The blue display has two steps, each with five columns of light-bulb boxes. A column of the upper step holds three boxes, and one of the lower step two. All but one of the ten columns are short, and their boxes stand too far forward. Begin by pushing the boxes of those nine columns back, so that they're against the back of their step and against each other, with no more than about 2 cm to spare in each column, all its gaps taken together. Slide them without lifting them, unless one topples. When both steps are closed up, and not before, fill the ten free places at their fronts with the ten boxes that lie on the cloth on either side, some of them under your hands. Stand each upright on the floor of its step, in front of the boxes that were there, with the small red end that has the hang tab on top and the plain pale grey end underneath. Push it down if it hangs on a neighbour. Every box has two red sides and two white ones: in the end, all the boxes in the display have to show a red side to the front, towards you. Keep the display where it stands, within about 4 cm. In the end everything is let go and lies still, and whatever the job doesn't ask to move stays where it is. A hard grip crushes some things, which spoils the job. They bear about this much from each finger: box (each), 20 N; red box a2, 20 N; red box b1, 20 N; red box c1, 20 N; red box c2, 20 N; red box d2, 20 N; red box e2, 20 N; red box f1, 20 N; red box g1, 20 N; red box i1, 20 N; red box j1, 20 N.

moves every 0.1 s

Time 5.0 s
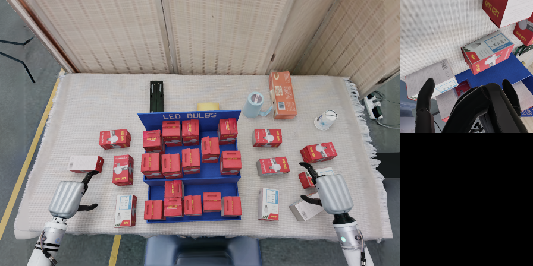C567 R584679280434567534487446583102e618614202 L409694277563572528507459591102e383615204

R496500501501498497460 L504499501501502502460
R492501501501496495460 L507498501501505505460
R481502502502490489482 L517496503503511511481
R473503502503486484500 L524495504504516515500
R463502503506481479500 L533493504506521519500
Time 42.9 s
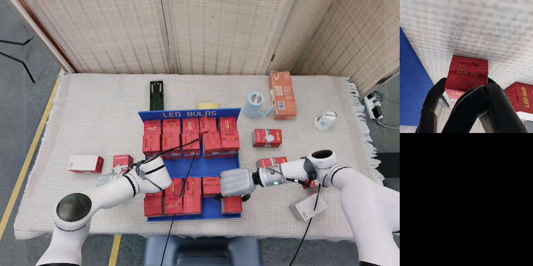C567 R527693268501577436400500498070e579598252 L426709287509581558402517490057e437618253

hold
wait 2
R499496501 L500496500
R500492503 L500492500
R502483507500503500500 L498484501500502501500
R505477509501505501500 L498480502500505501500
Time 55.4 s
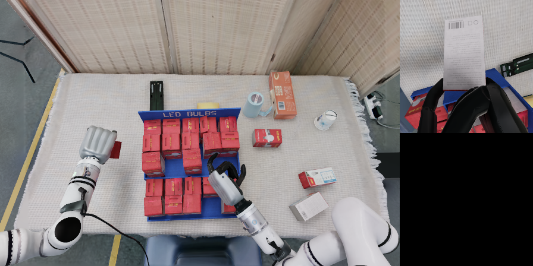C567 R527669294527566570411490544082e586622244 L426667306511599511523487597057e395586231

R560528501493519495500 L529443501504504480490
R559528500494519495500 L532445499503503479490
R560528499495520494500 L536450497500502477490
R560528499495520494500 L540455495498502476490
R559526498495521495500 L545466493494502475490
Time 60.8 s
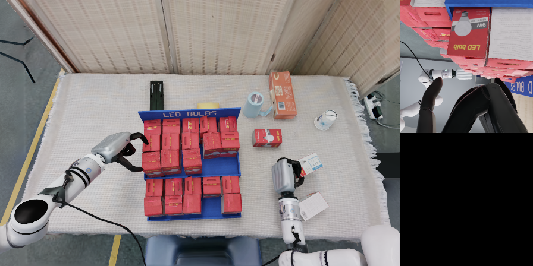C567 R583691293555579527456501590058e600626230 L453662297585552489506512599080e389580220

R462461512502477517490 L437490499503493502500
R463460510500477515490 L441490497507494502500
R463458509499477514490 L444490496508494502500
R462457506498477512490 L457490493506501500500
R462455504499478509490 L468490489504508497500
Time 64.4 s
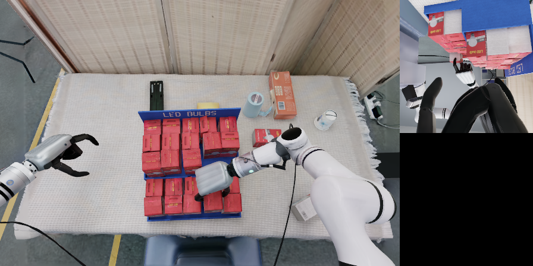C567 R510684268514576437402501480058e565595256 L421653292586550489514498599081e380593192

R501521499
R501513499500500500525
R501509500500500500525
R500504501500500500512
R500502499500500500505
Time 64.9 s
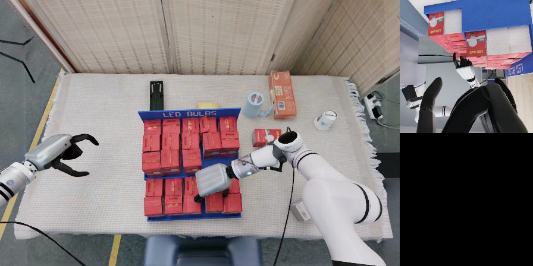C567 R510689268514576437402501480070e564601256 L421653292586550489514498599081e380593192

hold
hold
hold
hold
R501496501
R501492501
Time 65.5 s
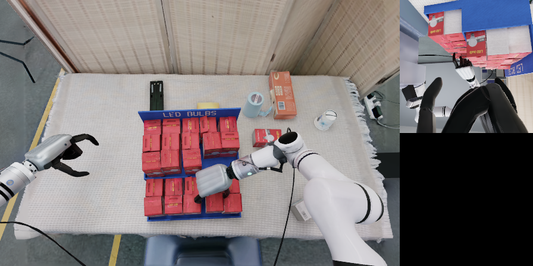C567 R511688268514576437402501480071e565600256 L421653292586550489514498599081e380593192

R501488501
R501487501500501500500
R507488504501505499514
R513489506502508499514
R527491513504514498509
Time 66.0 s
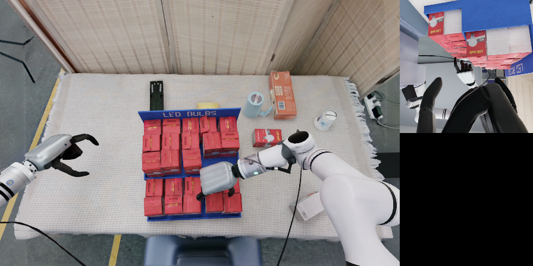C567 R515683269510577438401502487081e569591254 L421653292586550489514498599081e380593192

R538494518506520497500
R545497522507525496500
R546499524507527497500
R545501528507529497500
R543502530506531497500
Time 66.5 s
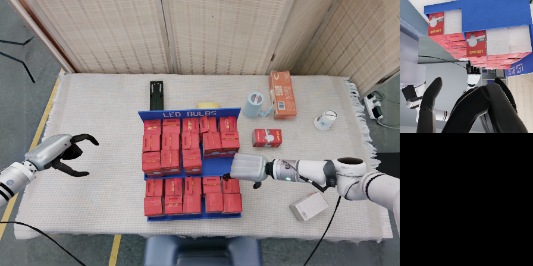C567 R536683281489585449405507532082e587580246 L421653292586550489514498599081e380593192

R540504534505532498500
R537507537505532498500
R535511540504532499500
R533513541502531500500
R532516541500530500500
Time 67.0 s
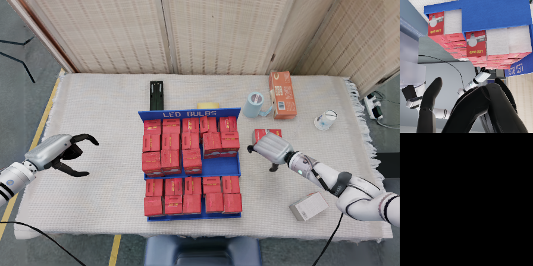C567 R556688302471590469436506576082e597584240 L421653292586550489514498599081e380593192

R531518542500530501500
R531518542501529501500
R531519541501529501500
R529516539502527500500
R527514536503526499500
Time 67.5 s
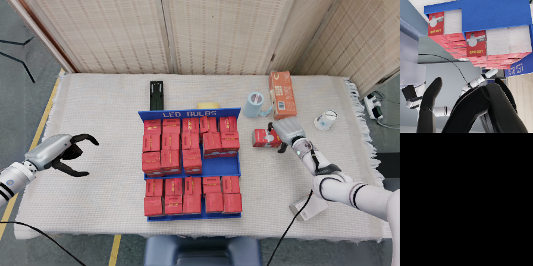C567 R574696323462592489480503598082e590593247 L421653292586550489514498599081e380593192

R522510527503521499500
R517508520503517499500
R512505513502511499500
R506503508501507500500
R503502504500503500500
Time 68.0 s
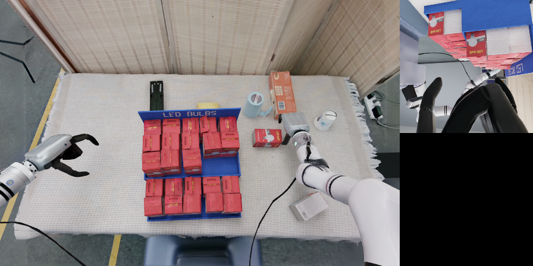C567 R581698331462593501503500600082e582598252 L421653292586550489514498599081e380593192

hold
hold
hold
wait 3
R500504500
R500508500
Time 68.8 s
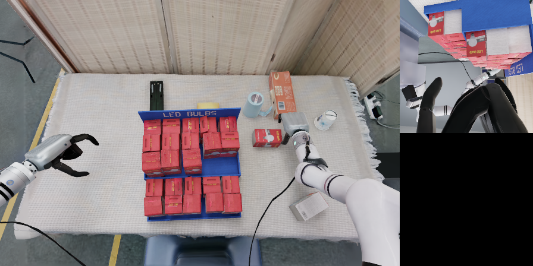C567 R581700332463593501503500600082e581600252 L421653292586550489514498599081e380593192

R500516499
R500521499
R499521498500500500492
R499518498500500500492
R499511499500500500482
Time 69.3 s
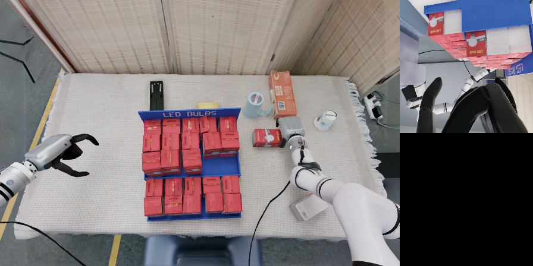C567 R581708331463593501503500600075e580608251 L421653292586550489514498599081e380593192

R499507499500500501485
R499503500500500501485
R500501500500500500489
hold
hold
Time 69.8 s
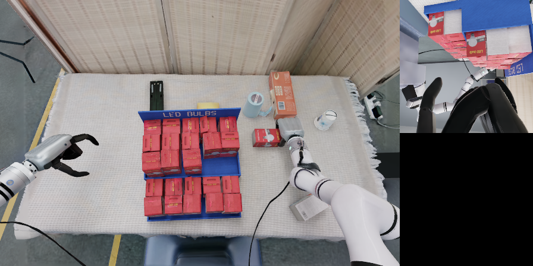C567 R581709331463593501503500600056e580608251 L421653292586550489514498599081e380593192

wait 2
R498496500
R497491499
R492479498502497499500
R489468499504494497500
R483458497509485494486
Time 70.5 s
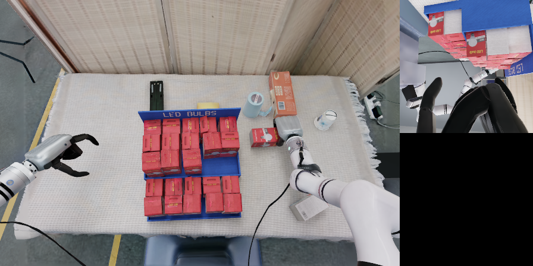C567 R576701330465594502495496600056e581601251 L421653292586550489514498599081e380593192

R479451495514477491486
R479449491517475489486
R481449490519476488490
R482448489520477488490
R484448488521479487490
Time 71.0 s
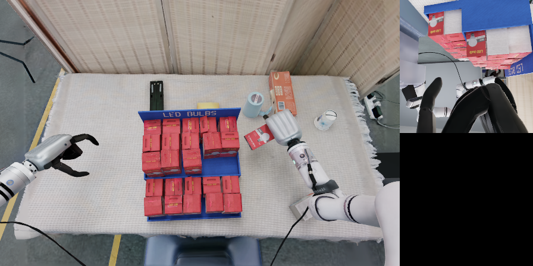C567 R564675325482596521451473583056e588591248 L421653292586550489514498599081e380593192

R485447485522481486490
R485448483523483486490
R484450481523484485490
R483453478524485484490
R477460475524485483490
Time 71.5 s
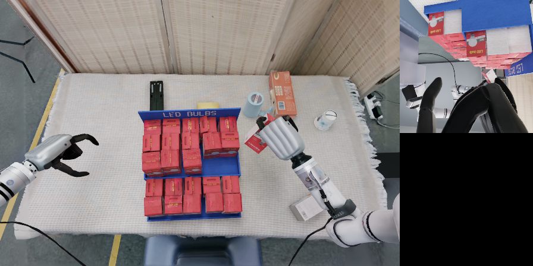C567 R555650316500582557420466549056e591587246 L421653292586550489514498599081e380593192

R472466472523484483490
R464476469522483483490
R459484468522482483490
R457496468519483484490
R458502470518484484490
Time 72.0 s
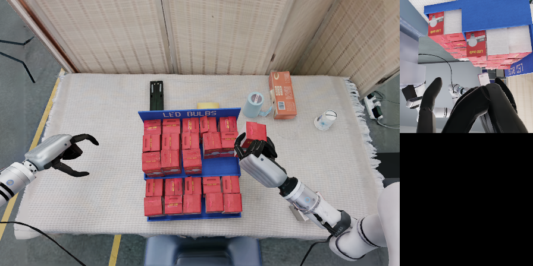C567 R537640301502552586402485511056e588590248 L421653292586550489514498599081e380593192

R465508476514487487490
R472510482512490489490
R482509488508494492490
R489507492504496495490
R496503497501498498490
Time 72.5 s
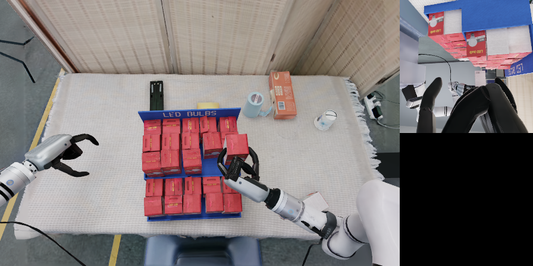C567 R526644294497537593400499497056e584595250 L421653292586550489514498599081e380593192

R498501499
hold
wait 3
R501503498500500500506
R502505497
R501515498500501501500
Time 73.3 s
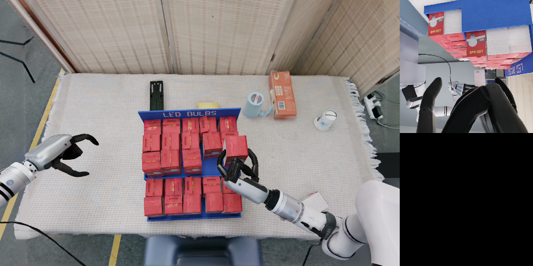C567 R526646293497537593400499497056e584597250 L421653292586550489514498599081e380593192

R501524500
R500530501
R500532503
R499533503
R499533502
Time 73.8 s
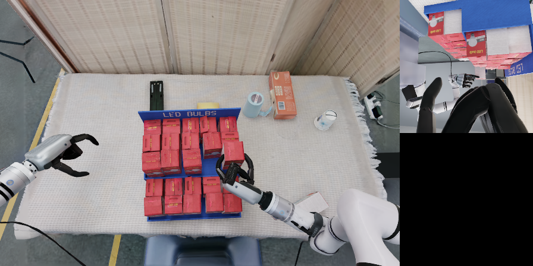C567 R526659294497537593400499497056e584610249 L421653292586550489514498599081e380593192

R500531501
R500529501
R500523500
R499519499
R500512500500500501526
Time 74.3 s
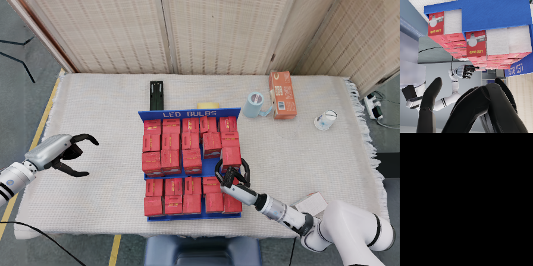C567 R526673295497537593400499497058e583623246 L421653292586550489514498599081e380593192

R500508500500500501526
R500503500500501500512
R499501499500501500505
hold
hold
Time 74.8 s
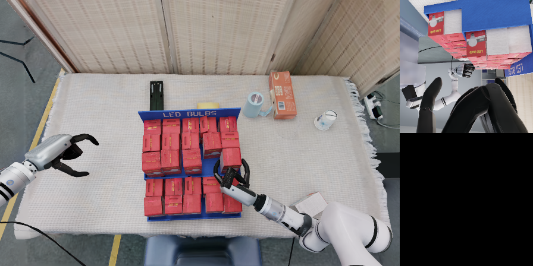C567 R526674295497537593400499498070e583624245 L421653292586550489514498599081e380593192

hold
R501497498
R502493495
R505485489494499505500
R507479484489499509500
R513482484479501515515
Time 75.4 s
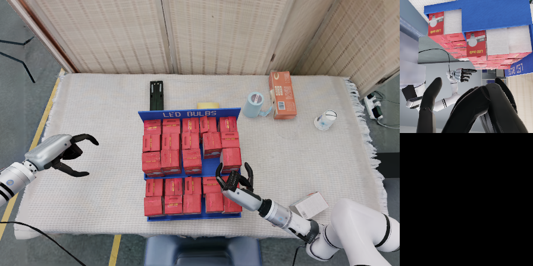C567 R528668289492549587401488498073e586618245 L421653292586550489514498599081e380593192

R518488486470501520515
R530497491468504518508
R538504493468506515500
R547513496470509510500
R553518498473511507500
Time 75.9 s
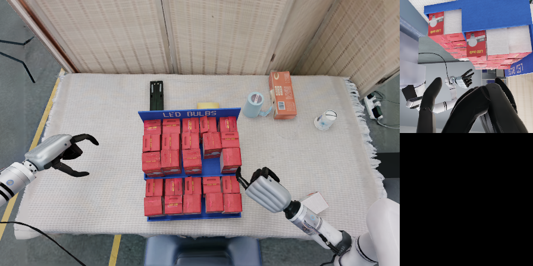C567 R544670284477585548410463523082e596607242 L421653292586550489514498599081e380593192

R557523497475513505500
R558525497476513503500
R558526496476513503500
R559525496477514502500
R558525493476515503500
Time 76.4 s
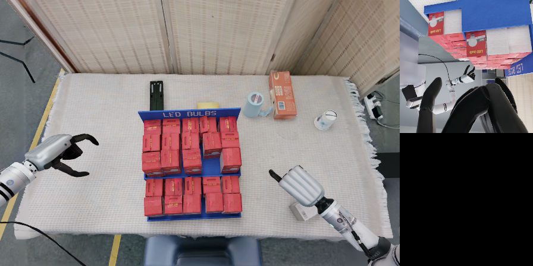C567 R572683281474596510424473559082e603600237 L421653292586550489514498599082e380593192

R557525490476515504500
R556523487475515503500
R554522484474515503500
R551519484475514503500
R548518483476513503500
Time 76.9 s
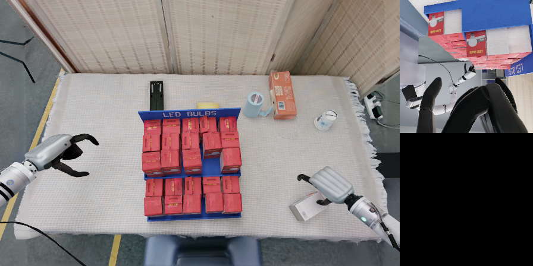C567 R595694274462590477443497582082e605595235 L421653292586550489514498599082e380593192

R541515484481511501500
R534513486485509499500
R521509490490506500500
R514506493494504499500
R506504495497502500500
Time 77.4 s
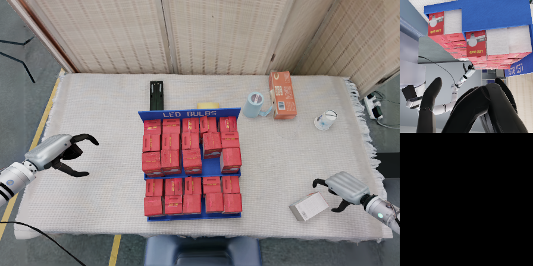C567 R609699269455581463457516589082e606596234 L421653292586550489514498599082e380593192

R503502498
hold
hold
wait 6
R500504499
R500508499
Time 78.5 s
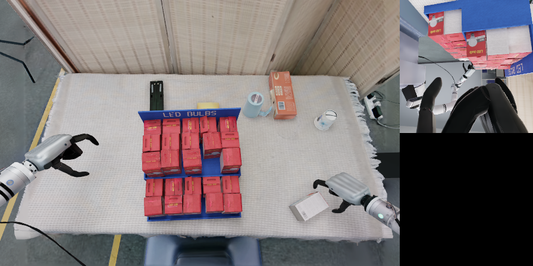C567 R610700268455581462457517589082e606597234 L421653292586550489514498599082e380593192

R500515500
R500520502
R499520501500500500493
R499517501500500500493
R500511501500500500483
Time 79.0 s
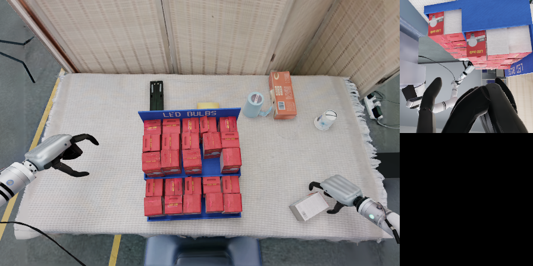C567 R610709268455581462457518588076e606605233 L421653292586550489514498599082e380593192

R500507501500500500485
R500502501500500500485
R499499501500501500490
hold
R500499502
